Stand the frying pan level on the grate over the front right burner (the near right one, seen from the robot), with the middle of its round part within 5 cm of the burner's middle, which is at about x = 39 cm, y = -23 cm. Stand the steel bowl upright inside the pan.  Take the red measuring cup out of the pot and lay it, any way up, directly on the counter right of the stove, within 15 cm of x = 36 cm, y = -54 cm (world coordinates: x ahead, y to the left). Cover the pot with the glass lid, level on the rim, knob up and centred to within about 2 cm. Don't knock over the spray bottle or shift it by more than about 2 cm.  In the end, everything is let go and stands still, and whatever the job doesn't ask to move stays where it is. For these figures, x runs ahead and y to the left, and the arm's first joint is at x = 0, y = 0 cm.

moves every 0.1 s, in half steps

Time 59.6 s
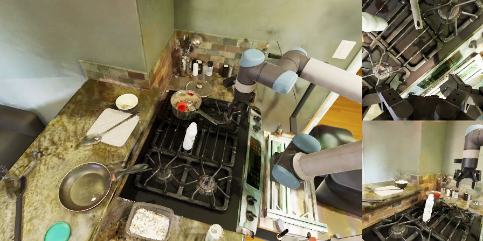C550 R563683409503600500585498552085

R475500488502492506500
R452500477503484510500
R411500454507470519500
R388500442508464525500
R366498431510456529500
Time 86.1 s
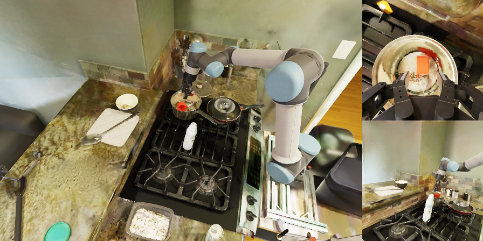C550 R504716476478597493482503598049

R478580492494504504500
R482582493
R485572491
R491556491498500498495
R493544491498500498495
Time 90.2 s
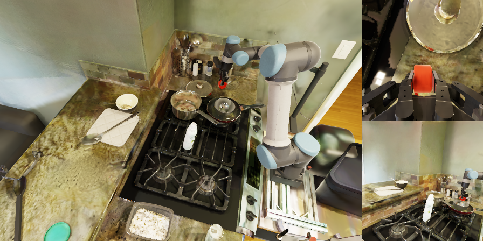C550 R569737529491599494485505599028

R519536515
R510518507
R502504498
R502504500
R502504500
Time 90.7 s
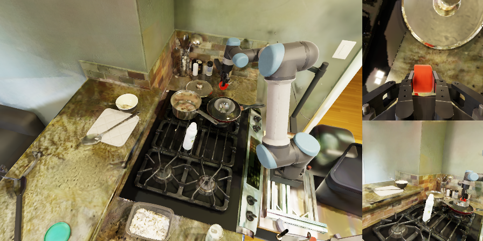C550 R570740531492599494485505599028

hold
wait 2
R500516500
R500532500
R500538500
R500532500
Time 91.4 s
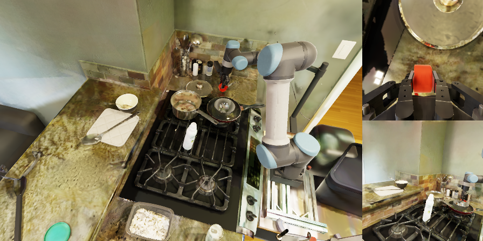C550 R570744531492599494485505599028

R500526498
R500526498
R500518498
R500510498
R500502498498500500526
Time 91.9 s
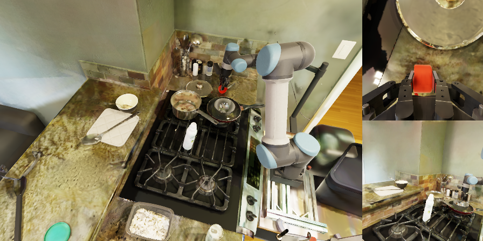C550 R570749531492599494485505599028

R500500498498500500526
R500500500500500500526
R500500500500500500517
R500498500500500500505
hold
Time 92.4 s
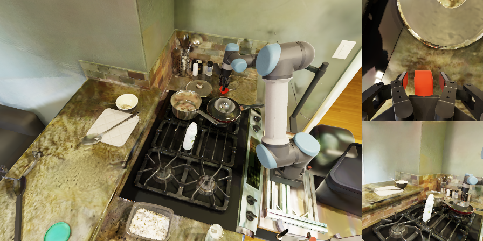C550 R570749530492599493485506599054

hold
hold
R500474502502498498500
R500448502502494498500
R481418507504490496500
R465406510506486496500
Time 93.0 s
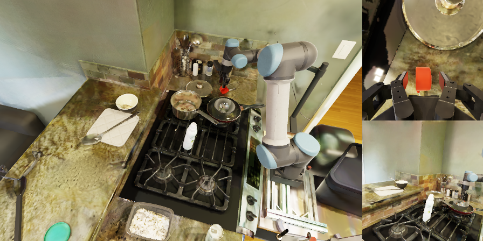C550 R569740531494600494481505598054

R423428519508486495507
R396456525506484494507
R372486531506486494508
R374496529506486494500
R398504523504490494500
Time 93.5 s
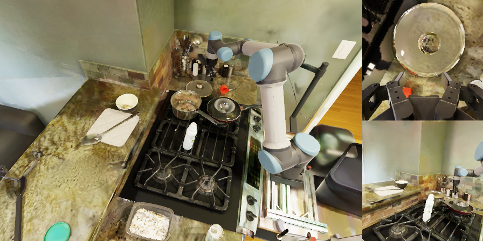C550 R545732537499600499470500595062

R425504515502492496500
R463504507
R484504501
R498504498
R498504498
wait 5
R481516491
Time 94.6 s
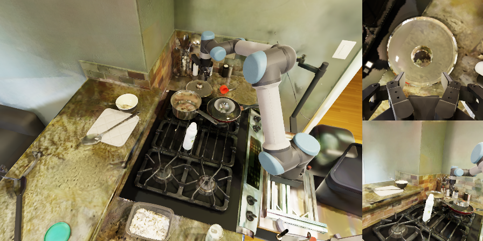C550 R538733538500600500468500595062

R463530483
R465558484
R483578491
R496574498500500500495
R498556498500500500495
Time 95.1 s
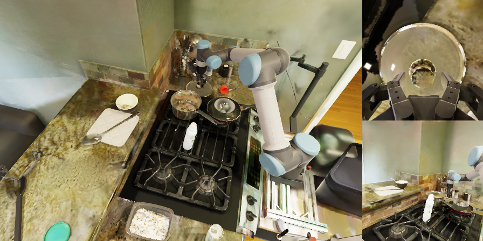C550 R533746536500600500468500595060

R500528498500500500493
R500514498
R500504498500500500495
R500502498
R500500498500500500460
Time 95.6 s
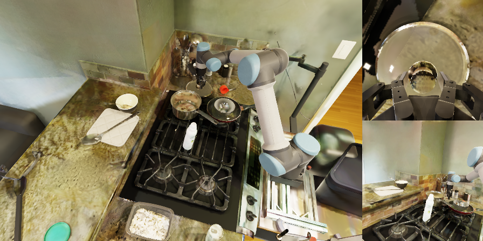C550 R533749536500600500468500595051

R500498500500500500460
R500498500500500500460
R500498500500500500463
R500498500500500500463
R500498500500500500463
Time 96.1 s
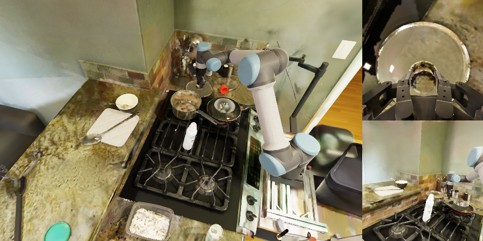C550 R533749536500600500468500595037

R500472500
R500444500
R500396502
R500368504
R496344498
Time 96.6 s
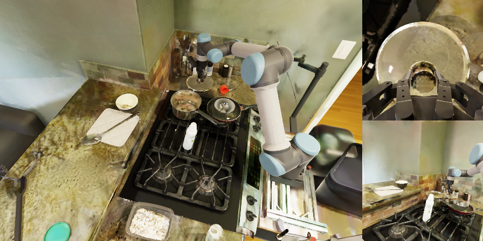C550 R533732536500600499468501595036

R495340492
R483346463
R472358440
R457396401
R450426382
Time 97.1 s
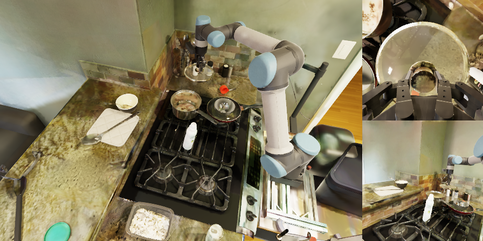C550 R527704522500600499468501595036

R445466364
R445486364
R445500362
R443502362
R447502366
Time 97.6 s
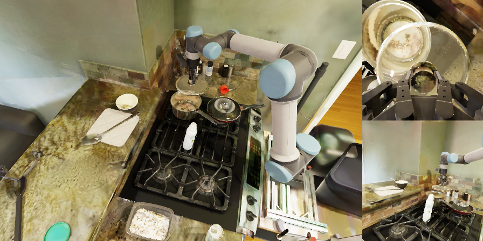C550 R515704490500600499468501595036

R449502372
R461500401
R469498426
R486496465
R495492486
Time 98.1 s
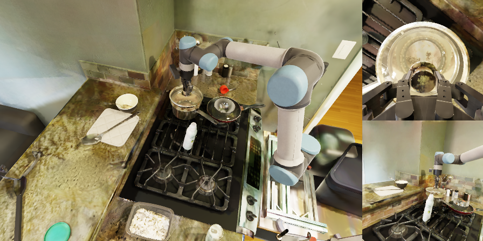C550 R507705472501600499468501595036

R500492502
R500492502
R500492502
R500492502
R500494502
hold
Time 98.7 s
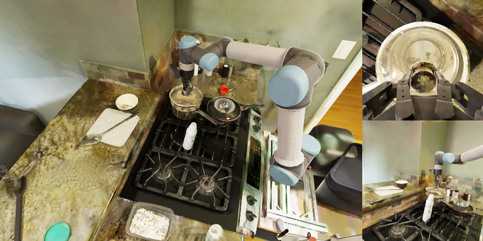C550 R507704472500600500468500595036

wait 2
R500512500
R500524500
R500530500
R500528500
R500528498
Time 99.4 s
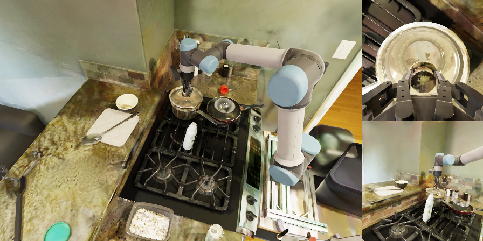C550 R507708472499600501468499595036

R502530498
R502524498
R500518498
R500512498498500498525
R500510500498500498525
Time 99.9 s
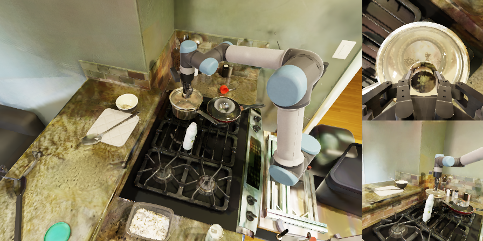C550 R507710472499600501468499595040

R500510500498500498525
R500510500498500498518
R500506498498500498506
hold
hold
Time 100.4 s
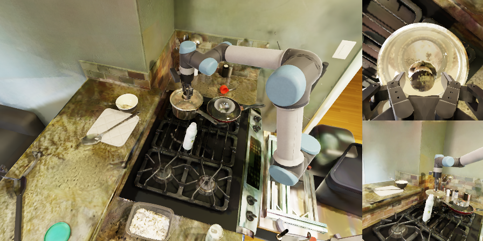C550 R508711472500600500468500595062

hold
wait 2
R500482500
R500462500
R506428498500500502512
R514406499502500502512
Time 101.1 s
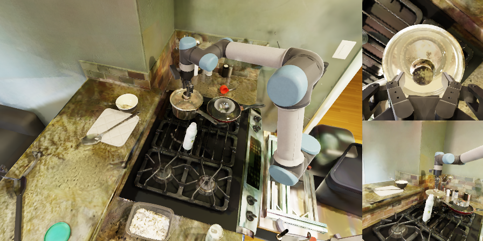C550 R508704471501600499468501595068

R530398496502500502518
R544406495502500500508
R542426495500500500510
R534444496
R516468499
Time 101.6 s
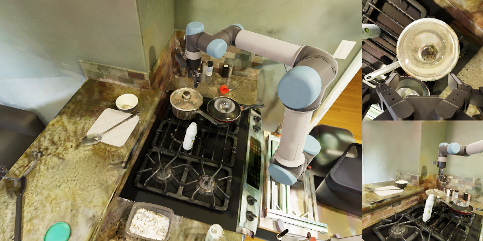C550 R515688470501600499468501595085

R508482501
R502492500
R502494500
R502494500
hold
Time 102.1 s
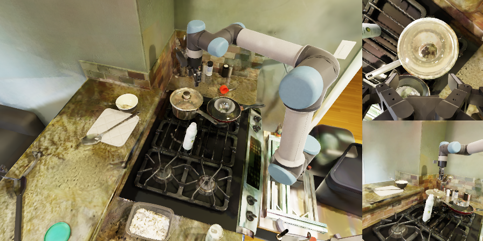C550 R516686470501600500468501595085

hold
hold
hold
hold
hold
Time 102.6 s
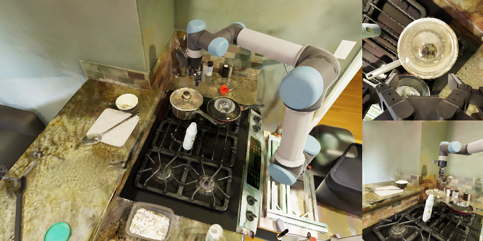C550 R516686470500600500468500595085

hold
hold
hold
hold
hold
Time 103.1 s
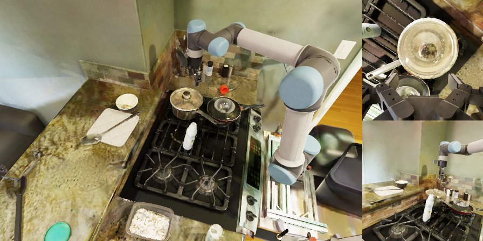C550 R516686470500600500468500595085

done
